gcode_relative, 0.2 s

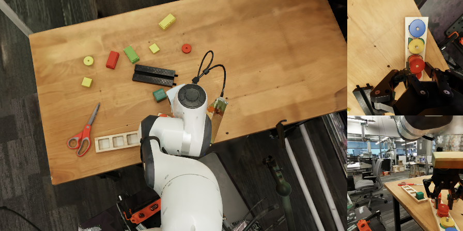R 320 -181 48, 0 0 -100, -69 72 0, 37. Camera 119 -40 1118, 23 -11 -97, -44 -90 0

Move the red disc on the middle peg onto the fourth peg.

G91 G1 X-0.9 Y-0.2 Z9.0 A0.0 B0.0 C0.0 S0.1
